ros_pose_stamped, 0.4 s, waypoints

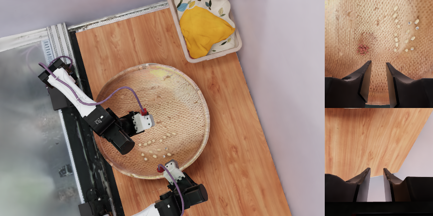R 389 -264 222, 39 25 -89, 85 28 45, 23. L 237 20 235, 62 2 -78, 1 -100 -2, 27. Camera 282 -125 1493, 6 14 -99, 96 -28 2
right_pose: {position: {x: 0.3886, y: -0.2639, z: 0.2215}, orientation: {x: 0.557, y: 0.796, z: 0.221, w: 0.088}}
right_gripper: {position: 0.0231}
left_pose: {position: {x: 0.2371, y: 0.0204, z: 0.2352}, orientation: {x: -0.944, y: 0.000, z: -0.329, w: 0.010}}
left_gripper: {position: 0.0268}

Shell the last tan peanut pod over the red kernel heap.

right_pose: {position: {x: 0.3885, y: -0.2639, z: 0.2214}, orientation: {x: 0.556, y: 0.796, z: 0.222, w: 0.089}}
right_gripper: {position: 0.0232}
left_pose: {position: {x: 0.2380, y: 0.0237, z: 0.2413}, orientation: {x: -0.943, y: 0.000, z: -0.333, w: 0.010}}
left_gripper: {position: 0.0270}
